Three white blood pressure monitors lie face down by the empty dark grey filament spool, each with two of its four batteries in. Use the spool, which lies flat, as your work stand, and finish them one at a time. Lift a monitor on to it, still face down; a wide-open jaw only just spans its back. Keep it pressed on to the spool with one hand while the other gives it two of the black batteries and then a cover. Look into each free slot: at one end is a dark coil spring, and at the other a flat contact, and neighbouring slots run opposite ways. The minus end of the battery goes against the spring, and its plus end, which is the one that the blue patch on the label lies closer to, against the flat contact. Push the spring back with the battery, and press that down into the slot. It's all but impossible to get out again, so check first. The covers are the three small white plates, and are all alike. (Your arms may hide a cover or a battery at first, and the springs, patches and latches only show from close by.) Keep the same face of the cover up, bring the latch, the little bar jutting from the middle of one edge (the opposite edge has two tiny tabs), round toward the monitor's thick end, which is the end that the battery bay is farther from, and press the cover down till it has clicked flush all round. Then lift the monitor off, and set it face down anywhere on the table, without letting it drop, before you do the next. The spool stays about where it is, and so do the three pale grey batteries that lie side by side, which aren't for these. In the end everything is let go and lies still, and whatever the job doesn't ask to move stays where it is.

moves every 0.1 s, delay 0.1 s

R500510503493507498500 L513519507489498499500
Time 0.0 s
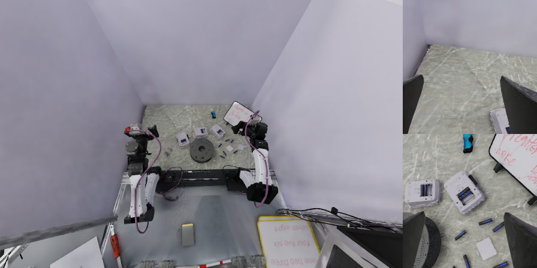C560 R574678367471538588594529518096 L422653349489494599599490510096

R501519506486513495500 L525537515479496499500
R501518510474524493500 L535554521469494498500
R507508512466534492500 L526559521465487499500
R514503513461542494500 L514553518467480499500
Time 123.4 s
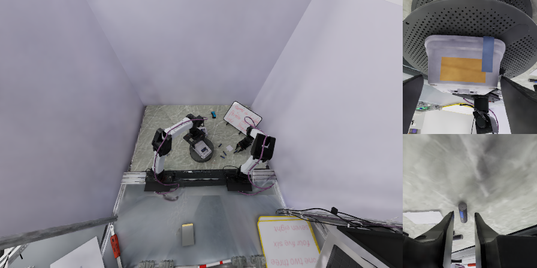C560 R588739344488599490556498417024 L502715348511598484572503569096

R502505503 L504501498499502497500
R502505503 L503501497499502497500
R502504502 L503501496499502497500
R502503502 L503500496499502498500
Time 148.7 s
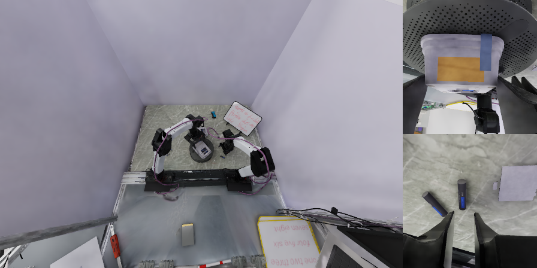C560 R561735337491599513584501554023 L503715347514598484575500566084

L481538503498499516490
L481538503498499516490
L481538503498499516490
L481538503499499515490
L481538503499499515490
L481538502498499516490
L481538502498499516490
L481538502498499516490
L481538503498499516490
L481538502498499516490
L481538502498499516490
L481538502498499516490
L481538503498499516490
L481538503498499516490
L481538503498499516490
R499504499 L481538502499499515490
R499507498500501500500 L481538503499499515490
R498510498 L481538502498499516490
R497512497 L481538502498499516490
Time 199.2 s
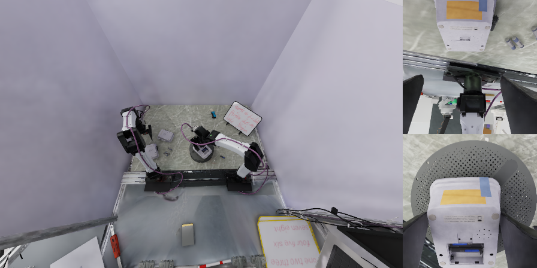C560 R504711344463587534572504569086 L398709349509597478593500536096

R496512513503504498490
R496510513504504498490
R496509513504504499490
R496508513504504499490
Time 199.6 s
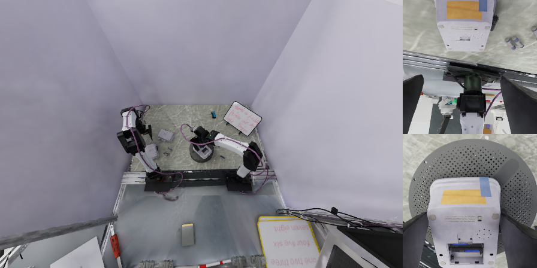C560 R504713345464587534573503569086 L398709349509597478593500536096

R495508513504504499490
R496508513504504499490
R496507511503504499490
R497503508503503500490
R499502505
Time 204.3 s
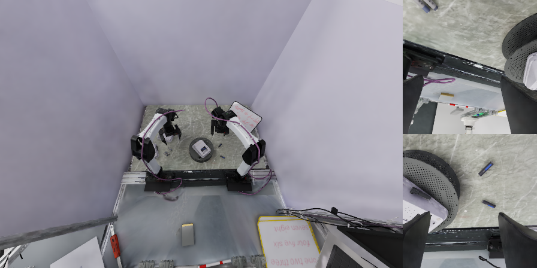C560 R542698360502597524600500492074 L456701346503599488589503545096

R527580496481545508478 L576496515509482502500
R521578503486544511463 L576501514507483503500
R518577508489545513478 L574502513507483504500
R509559507493533511484 L574501513508483504500
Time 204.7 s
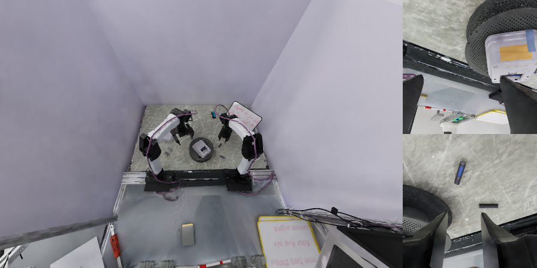C560 R554721358506600501587495451032 L480699347502600494585501553096

R500540506497521509500 L572501511508484504500
R492519505501510506500 L548505510506486504500
R491510502502505505500 L523510509504489504500
R494508497500504504500 L503511508502491504500
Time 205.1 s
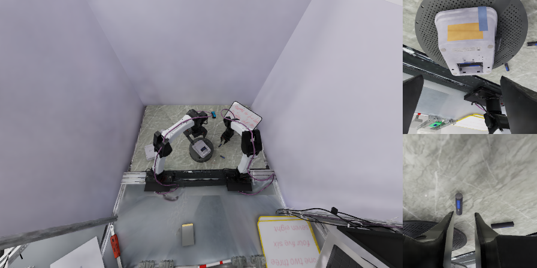C560 R557733361500600497575498434024 L502700348501600500580499559096

R495507493498503503500 L496509510503493503500
R496506492497502503500 L496509509502495502500
R496505492497502502500 L497507509502496502500
R496505491497502502500 L499503511503497501500
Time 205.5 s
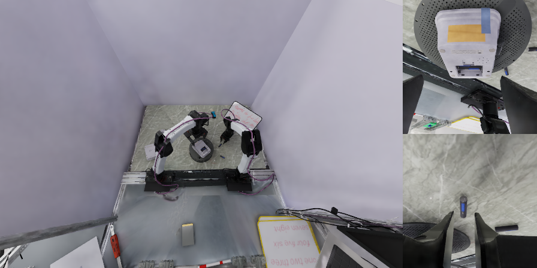C560 R556734362499600499575500433024 L502702347498600498578502563096

R497504492497502502500 L500502511504497500500
R498503494498501501500 L500502512504497500500
R498501497 L500502511504497500500
L500501508503498500500
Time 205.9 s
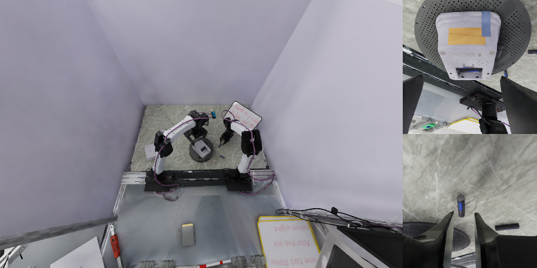C560 R556735360497600496573500432024 L501702348498600499577502564096

L501501504
hold
hold
hold
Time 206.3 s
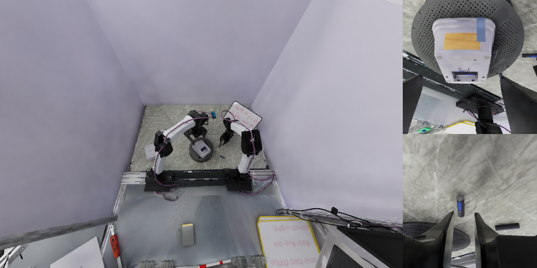C560 R555735360497600496573499432024 L501702350498600502576501565096

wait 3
R499506503496502504500 L501504498494499496500
R498513505491503508500 L502508497488498491500
R498516505492503508500 L502512496483497486500
R499514507495502506500 L503514495481497484500
R500505506499501504500 L505516494485499486500
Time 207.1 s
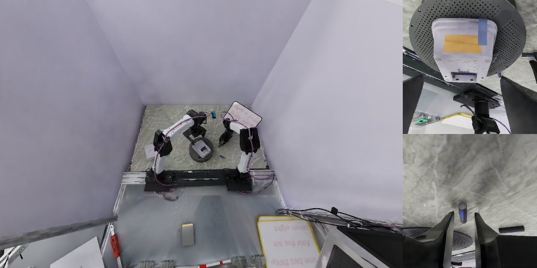C560 R555740359493599488572497430024 L500706350504600491572503569096

R500500507501500503500 L509515493491502489500
R501501507 L510513493495503492500
R502501506 L508511495498503494500
R502501505 L507508497499503495500
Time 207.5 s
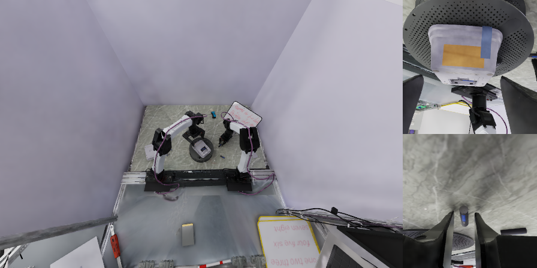C560 R554740360491599489572499430024 L501711350511598485571503570096

R502500505 L505508497499503495500
R502500505 L505505497499503496500
R503500505 L504506496499503496500
R503500505 L504505496499503496500
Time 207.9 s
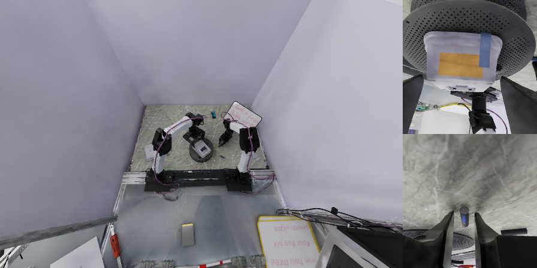C560 R554741360491599489572499430024 L501714350511598485571503570096

R502499505 L503504495499503497500
R500498504 L503502496499503497500
R499498502 L503500496499503496500
L503499495498503497500
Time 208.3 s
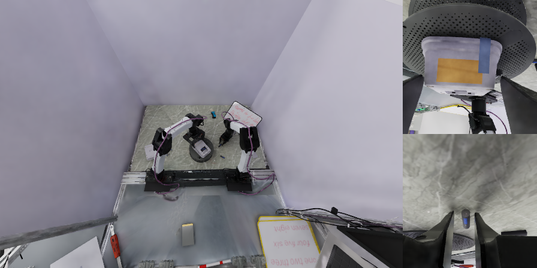C560 R554740362490599490572500430024 L501716350511598486571502570096

L502499495498503497500
L502497495498503497500
L503497495498503497500
L503497495498502497500
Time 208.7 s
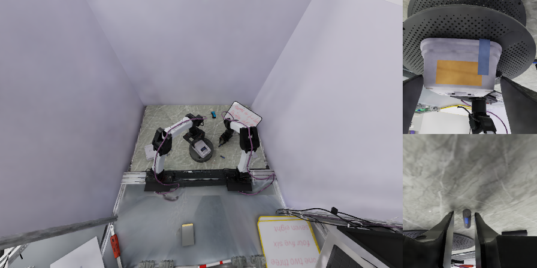C560 R554740362490599490572500430024 L501716350512598485572502570096

L502498496499502497500
L502498497
L500499498
L500497499
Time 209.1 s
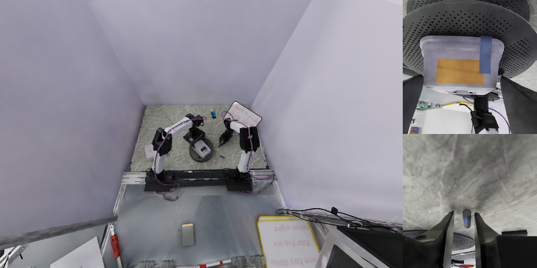C560 R554740362490599490572500430024 L502716349513598483573502568096

L500497500
L500497500
L500497500
L500497500
L500497500
L500497500
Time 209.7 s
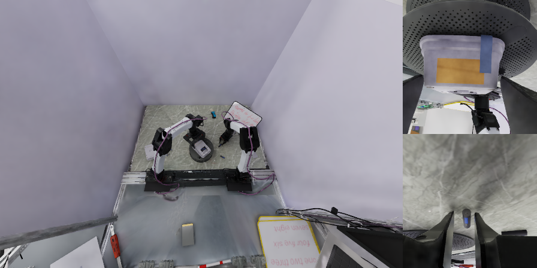C560 R554740361490599489572500430024 L502716349514598483573501568096

hold
hold
hold
hold
R501501500 L500501501500500501460
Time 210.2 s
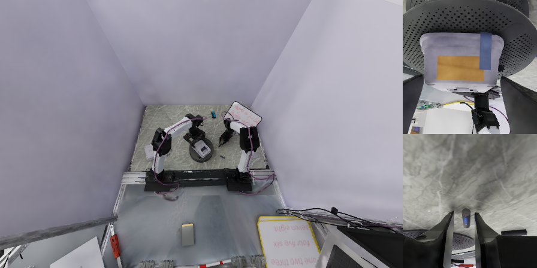C560 R554740361490599489572500430024 L502715349514598484573500568096

R502501499 L500501500500500501460
R502501499 L497506501500500503460
R502501499 L495511502500500504460
R502501499 L493516502499500506460
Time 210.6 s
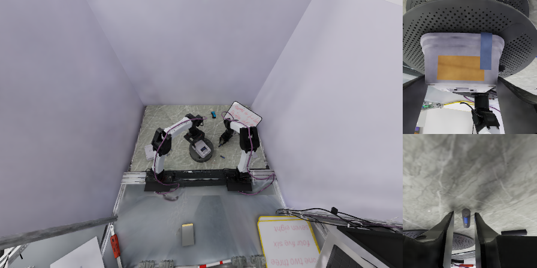C560 R554740361490599489572500430024 L502715349514598484573500568084

R502501499 L491521502499500508460
R502501499 L489525502499500509490
R501501499 L487528502499500511490
R501501499 L486530502499500512490
R501501499 L485530501498500512490
R501501499 L484533502498500513490
R501501499 L482536502498500514490
L481538502498501515490
L480540502498501516490
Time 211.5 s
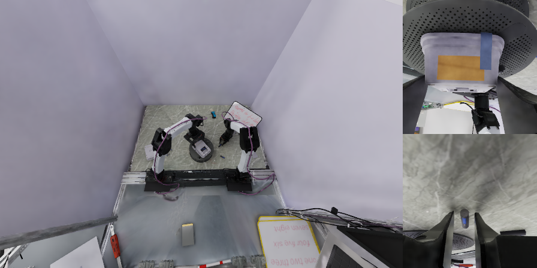C560 R555741361490599489572499430024 L502715349514598484573500568084

L481540502498501515490
L481540502498500515490
L481540502498500515490
L481540502498500515490
L481540502498501515490
L481540502498501515490
L481540502498501515490
L481540502498500515490
R500500500500500500476 L481540502498500515490
R500500500500500500476 L481540502498500515490
R500500500500500500485 L481540502498501515490
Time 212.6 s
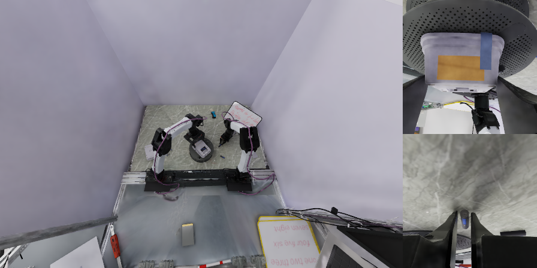C560 R555741361490599489572500430012 L502715349514598484573500568084

R500500500500500500491 L481540502498501515490
R500500500500500500491 L480540502498501515490
R500500500500500500491 L481540502498500515490
R500499500 L481540502498500515490
L481540502498500515490
R496474497503500500491 L481540502498501515490
R493449495505501500491 L481540502498501515490
R485426489510503499491 L481540502498501515490
R477412485515504498491 L481540502498500515490
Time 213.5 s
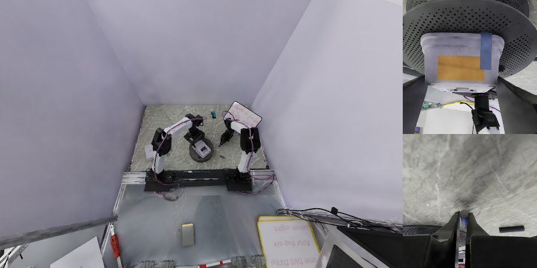C560 R555736360490599491572502430009 L502715349514598484573500568084

R465416477518505497491 L481540502498500515490
R459426471519507496491 L481540502498500515490
R452450463518510495491 L481540502498501515490
R448469459518512495491 L481540502498501515490
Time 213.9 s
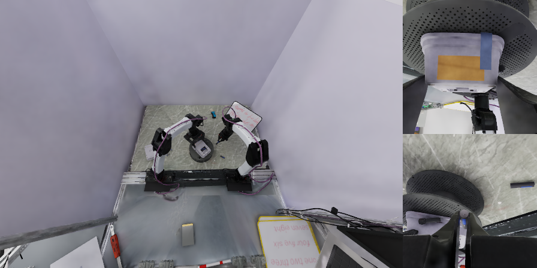C560 R543711354488599512572517433009 L502715349514598484573500568084

R444489456518513494491 L481540502498501515490
R444500457518515494491 L481540502498500515490
R464506479516516496491 L481540502498500515490
R483508500513516499491 L481540502498500515490
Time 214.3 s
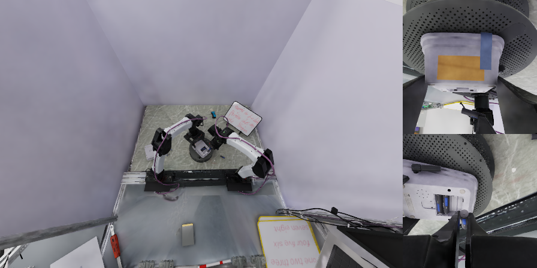C560 R524706334493597525574522436009 L502715349514598484573500568084

R500506516510515500491 L481540502498501515490
R503503518508511501491 L481540502498501515490
R500498514507507501491 L481540502498501515490
R500498512506505501491 L481540502498500515490
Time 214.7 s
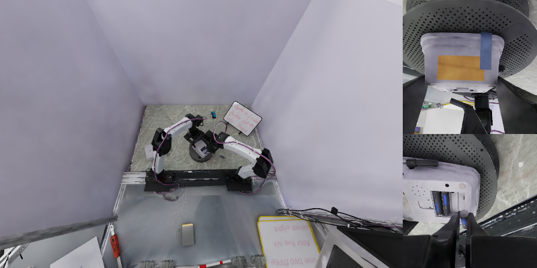C560 R522710334497595530568524431009 L502715349514598484573500568084

R500497510506504500491 L481540502498500515490
R500497510505504500491 L481540502498500515490
R500497509505504500491 L481540502498501515490
R500497508505503500491 L480540502498501515490
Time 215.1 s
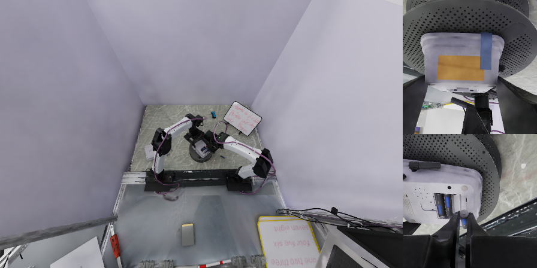C560 R522710334497595531567525430009 L502715349514598484573500568084

R500497507504503500491 L481540502498501515490
R500497505503502500491 L481540502498500515490
R500498503 L481540502498500515490
R499498501 L481540502498500515490
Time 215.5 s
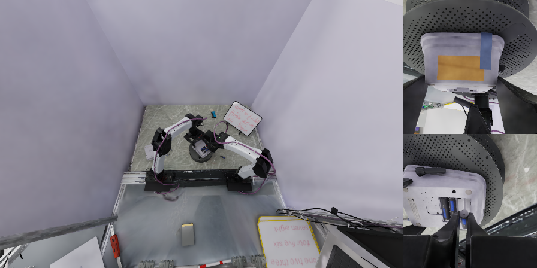C560 R522709336498594534565527429009 L502715349514598484573500568084

L481540502498501515490
L481540502498501515490
L481540502498501515490
L481540502498500515490
L481540502498500515490
L481540502498500515490
R499501502 L481540502498501515490
R499504504499500500491 L481540502498501515490
R499506504498500500491 L481540502498501515490
R499509503497500499491 L481540502498500515490
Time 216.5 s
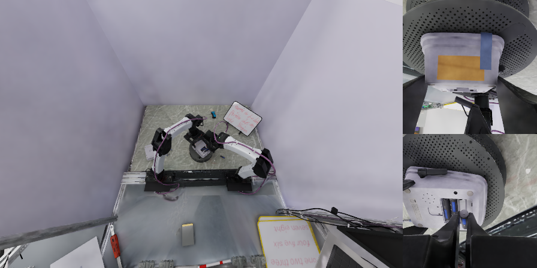C560 R522709337498594535564528429009 L502715349514598484573500568084

R500511502496500498491 L481540502498500515490
R499513501496499497491 L481540502498500515490
R499513500496499497491 L481540502498501515490
R499512500496499498491 L481540502498501515490
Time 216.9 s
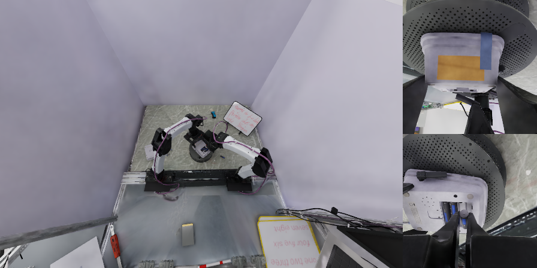C560 R522711337499594534564527428009 L502715349514598484573500568084

R499511500496499498491 L481540502498501515490
R499511499496499498491 L481540502498500515490
R499511499496499498491 L481540502498500515490
R499511498496499498491 L481540502498500515490
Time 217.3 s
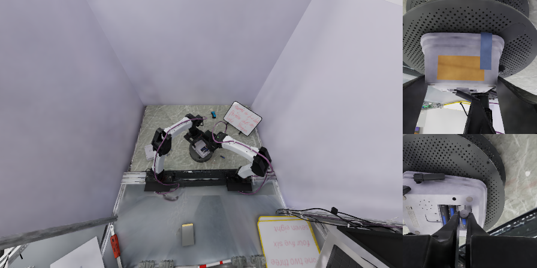C560 R522712337501594533565525428009 L502715349514598484573500568084

R499509499497499498491 L481540502498501515490
R499508498497499498491 L481540502498501515490
R499508498497499499491 L481540502498501515490
R499507498497499499491 L481540502498500515490
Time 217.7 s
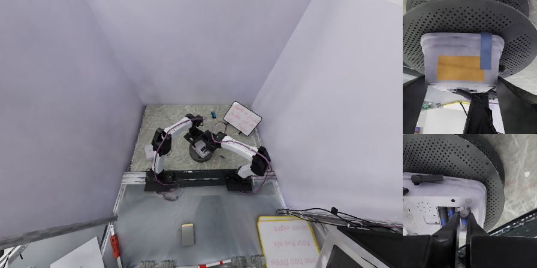C560 R522713337501594533565524428009 L502715349514598484573500568084

R499507498497499499491 L481540502498500515490
R499506498497499499491 L481540502498500515490
R499504498 L481540502498501515490
R499502499 L481540502498501515490
L481540502498501515490
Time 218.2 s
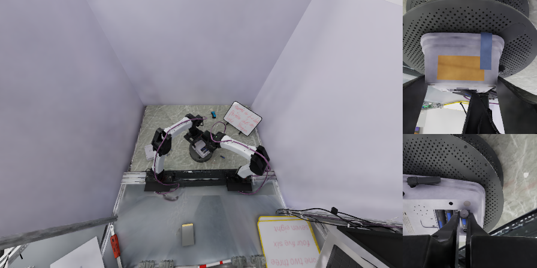C560 R522714337502595531565522427009 L502715349514598484573500568084

L481540502498500515490
L481540502498500515490
L481540502498500515490
R499500498 L481540502498501515490
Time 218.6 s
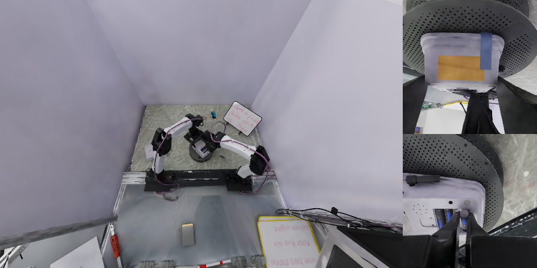C560 R522715337502595530566522428009 L502715349514598484573500568084

R496501497 L481540502498501515490
R495501495 L485540507500500514490
R493501494 L489540511502499512490
R494501495 L489540512503499512490
R491500493499501502491 L492539515504499510490
R491500493498501503491 L494539518505498510490
R489499491497501504491 L496539520506498509490
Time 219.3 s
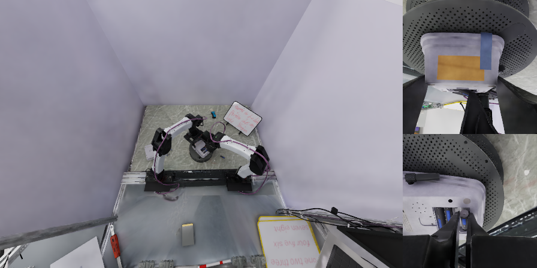C560 R521715337502595530566522428010 L502715349514598484573500568084

R488499491497500505491 L496539520506498509490
R486499490497500506491 L496539520506498509490
R484498489495500507491 L496539520506498509490
R481498487494500508491 L496539520506498509490
R482498487495500508491 L496539520506498509490
R482498488495499508491 L496539520506498509490
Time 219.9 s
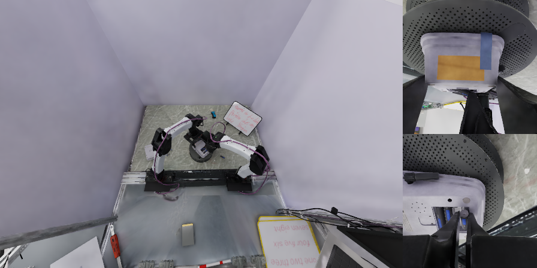C560 R521715336501596529565522427010 L502715349514598484573500568084

R482498488495499508491 L496539520506498509490
R482498488495499508491 L496539520506498509490
R482498488495499508491 L496539520506498509490
R482498488495499508491 L496539520506498509490
R483498489495499508491 L496539520506498509490
R484498489496499507491 L496539520506498509490
R484497489496498507491 L496539520506498509490
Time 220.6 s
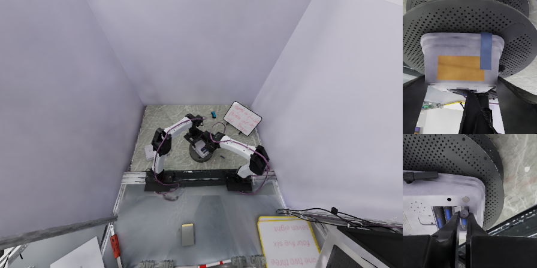C560 R521715336501596529564521427009 L502715349514598484573500568084

R483498489494498508491 L496538521506498508490
R483499489492497510491 L497538521506497508490
R483500489490496511491 L497538521506497508490
R484501489488496512491 L497538521506497508490
